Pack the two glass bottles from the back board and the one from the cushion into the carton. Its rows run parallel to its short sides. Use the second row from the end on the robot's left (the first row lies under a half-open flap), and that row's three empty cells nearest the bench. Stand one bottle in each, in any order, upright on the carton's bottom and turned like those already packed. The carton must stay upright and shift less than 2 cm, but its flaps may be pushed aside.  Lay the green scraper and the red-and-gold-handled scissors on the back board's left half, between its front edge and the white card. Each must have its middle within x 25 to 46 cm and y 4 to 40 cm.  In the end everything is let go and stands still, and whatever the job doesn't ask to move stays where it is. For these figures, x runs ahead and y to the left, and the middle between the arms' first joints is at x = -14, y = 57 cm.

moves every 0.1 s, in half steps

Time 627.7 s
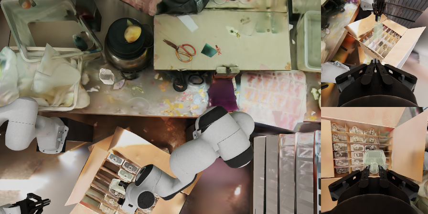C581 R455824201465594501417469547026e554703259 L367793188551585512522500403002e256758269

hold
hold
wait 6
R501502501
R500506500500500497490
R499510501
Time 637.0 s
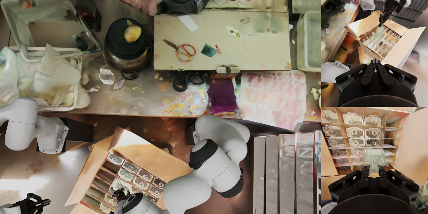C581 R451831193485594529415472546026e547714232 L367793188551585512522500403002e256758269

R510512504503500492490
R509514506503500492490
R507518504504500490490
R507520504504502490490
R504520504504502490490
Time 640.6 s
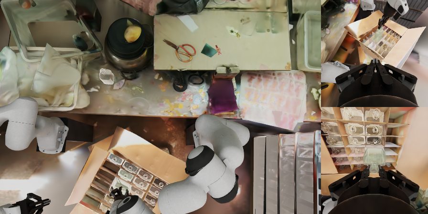C581 R449834194494595532413479546026e544719227 L367793188551585512522500403002e256758269

R473514504493500490490
R469514503493500493490
R466516500493500493490
R465516499493500493490
R462516499493500493490e473526482
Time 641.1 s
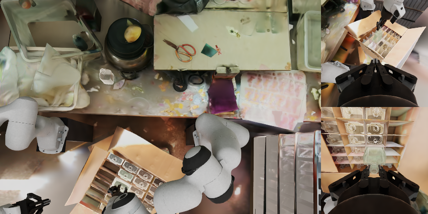C581 R447837197500596529413486546026e541720226 L367793188551585512522500403002e256758269

R459518499491500494490e473528482
R459518499493498496490
R460518497493498496490
R463520495
R465522493
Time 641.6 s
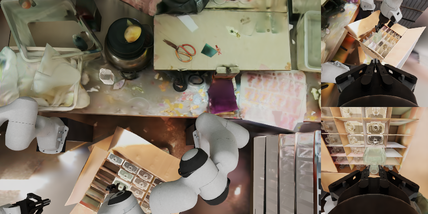C581 R445840198505596526412492547026e538724224 L367793188551585512522500403002e256758269

R467526493
R469530492
R469538492e484530476
R470544493e483532475
R470550493497498506490
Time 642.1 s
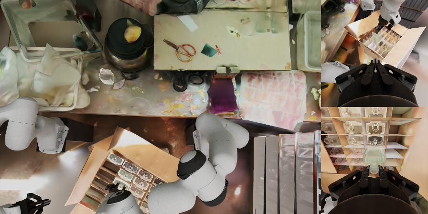C581 R444844198506596526412493547026e537726222 L367793188551585512522500403002e256758269

R470552493497498506490
R472552494499498507490
R472554494497496506490
R470554496497496506490
R472554497497496506490
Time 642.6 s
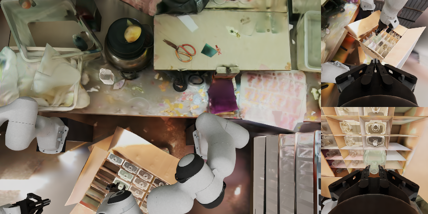C581 R443849197506596526412493547026e535729220 L367793188551585512522500403002e256758269

R472554497497498506490
R472554497497498506490
R472552497496498507490e483536477
R472552497496498507490e484536479
R472550500497496506490
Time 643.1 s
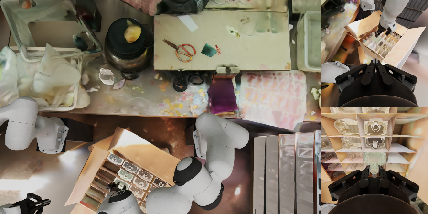C581 R443856197506596526412493548026e534733217 L367793188551585512522500403002e256758269

R473548499497496506490
R473546499497496506490
R472544500497496506490
R472544500497496506490
R472544500497496506490
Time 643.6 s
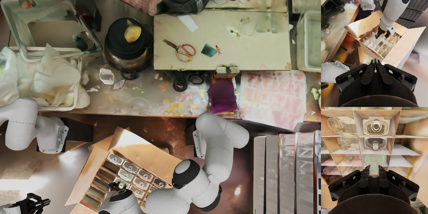C581 R442861197506596527412492547026e533737214 L367793188551585512522500403002e256758269

R472544500497498506490
R470544502497498506490e484534485
R472542503497498506490e487534485
R472540503497496506490
R473536502497496506490
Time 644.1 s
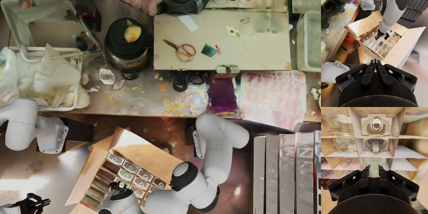C581 R442867197506596526412493548026e532740212 L367793188551585512522500403002e256758269

R475532503497496506490
R476530502497496506490
R476530502497496506490
R476526502497496506490
R476522502497496506490
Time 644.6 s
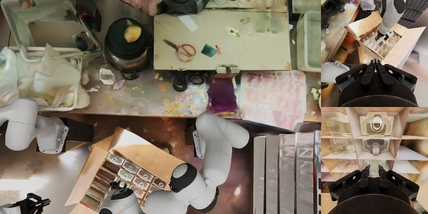C581 R442870197506596526412493547026e531742211 L367793188551585512522500403002e256758269

R476518502496498504490
R476516502496498504490
R477512500e492514497
R480506500e496510496
R482500499
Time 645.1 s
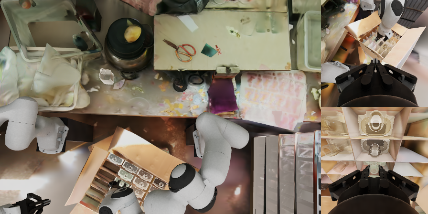C581 R441872197506597525412493547026e530744211 L367793188551585512522500403002e256758269

R484498499
R484498499
R486498497
R486498497
R487498499
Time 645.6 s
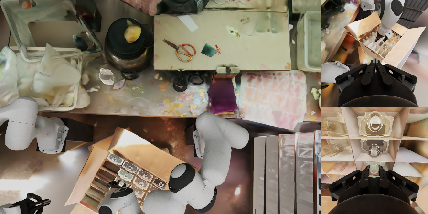C581 R440872197506597524412493547026e530744211 L367793188551585512522500403002e256758269

R487498499
R493500499
R493500499
R493500499
R493500499
R493500499
R493500499
R493500499
R493500499
R493500499
R493500499
R496496499503500503516
R496494499503500503516
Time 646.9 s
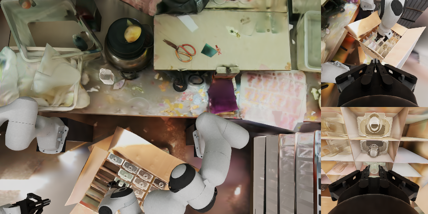C581 R439872197505597524412493547029e530744211 L367793188551585512522500403002e256758269

R496494499503500503516
R503494500501500501510
R513452501
R521408501
R527368501
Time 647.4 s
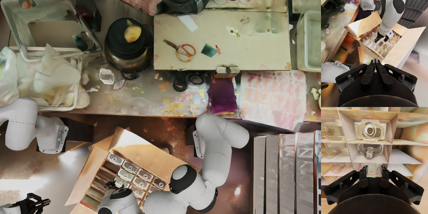C581 R436868196500597525412488545042e532743211 L367793188551585512522500403002e256758269

R538340501501502493500
R550328507501504490500
R555328512500506489500
R562336517500506489500
R564344518500506489500
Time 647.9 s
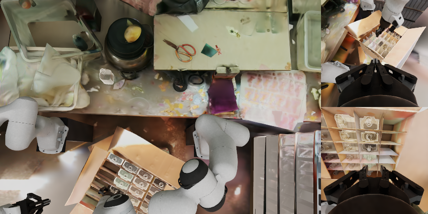C581 R435839194499597524411488544042e538731216 L367793188551585512522500403002e256758269

R562392519501506490500
R558438521503506489500
R552478524503506489500
R550498527506506489500
R545502525507506490500
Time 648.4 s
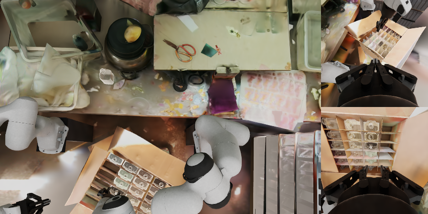C581 R437829194500597523411489545042e542724221 L367793188551585512522500403002e256758269

R543500522506506491500
R535494515503504494500
R525490508
R517488503
R508492500
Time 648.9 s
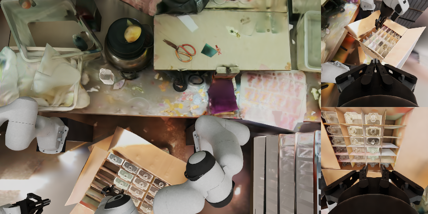C581 R442828197503597526412491546042e543722222 L367793188551585512522500403002e256758269

hold
hold
R496506499
R493506499
R492504500
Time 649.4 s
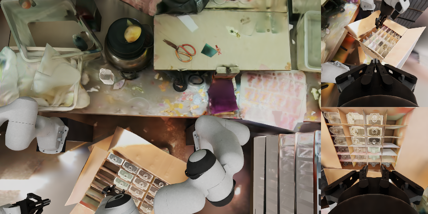C581 R443828197504597525412492546042e543721223 L367793188551585512522500403002e256758269

R492504500
R490504501
R492504500
R492504500
R493504499
R492502497
R493502496
R493500496
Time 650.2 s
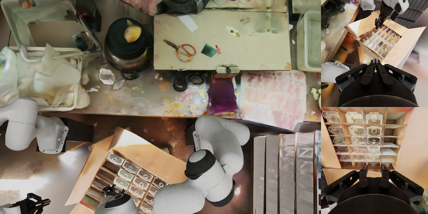C581 R443828197504597525412491546042e543722223 L367793188551585512522500403002e256758269

R494500497
R496500499
hold
hold
hold
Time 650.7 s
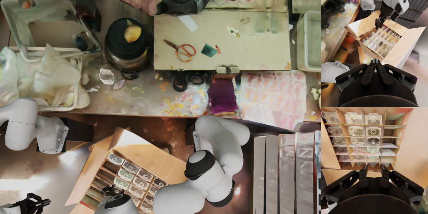C581 R442828197503597525412491546042e543722223 L367793188551585512522500403002e256758269

hold
hold
hold
hold
hold
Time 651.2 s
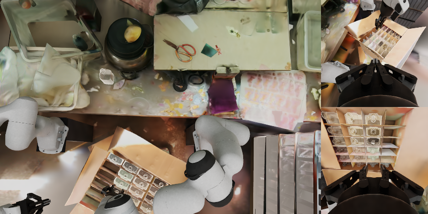C581 R442828197503597525412491546042e543722223 L367793188551585512522500403002e256758269

hold
hold
hold
hold
hold
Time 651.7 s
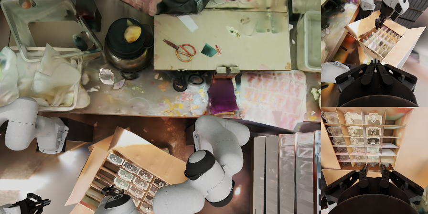C581 R442828197503597525412491546042e543722223 L367793188551585512522500403002e256758269

done
